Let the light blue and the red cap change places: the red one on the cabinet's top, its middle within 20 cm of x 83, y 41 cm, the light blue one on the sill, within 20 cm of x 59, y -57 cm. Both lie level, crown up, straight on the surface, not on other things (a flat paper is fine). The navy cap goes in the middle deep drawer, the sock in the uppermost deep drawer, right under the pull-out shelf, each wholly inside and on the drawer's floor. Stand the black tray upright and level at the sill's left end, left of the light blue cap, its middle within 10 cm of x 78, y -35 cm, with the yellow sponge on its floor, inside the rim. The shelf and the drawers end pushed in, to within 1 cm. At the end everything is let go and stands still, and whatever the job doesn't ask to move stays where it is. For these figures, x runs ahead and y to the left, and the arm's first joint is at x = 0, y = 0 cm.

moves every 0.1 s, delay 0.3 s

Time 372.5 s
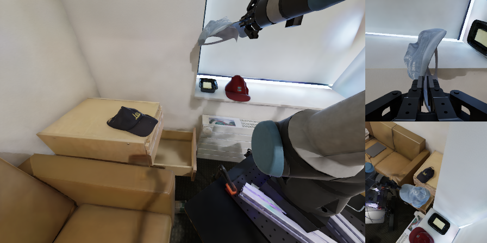C540 R556503399485524596513597477005

R592552591503509498495
R572541566502507498496
R599557574503509497496
R578545554502507498496
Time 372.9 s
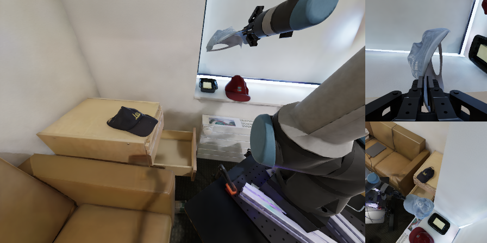C540 R570511420491523597512597479004

R608564560503509497496
R585550543502507498496
R614570545503508497496
R589555531502506498496
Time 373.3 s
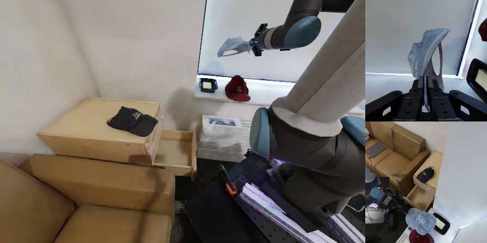C540 R590523438497521598512597480004

R614573528503508497496
R588557518502506497496
R607572512502508497496
R616582503503509496496
